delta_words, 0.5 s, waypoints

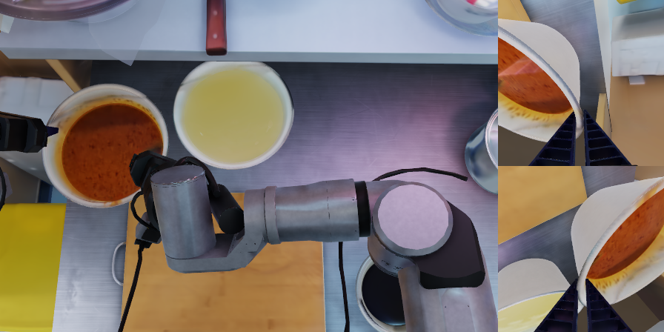R -154 828 235, -29 85 45, -88 -42 23, 12. L -353 825 289, 31 91 26, -94 24 25, 12. Camera 973, 0 97 26, 100 0 0

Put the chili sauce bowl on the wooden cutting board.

R left 16 down 17 away 43 tipaway 1 cw 1 close 12 L left 14 down 19 away 44 tipnear 1 cw 1 tipright 1 close 12
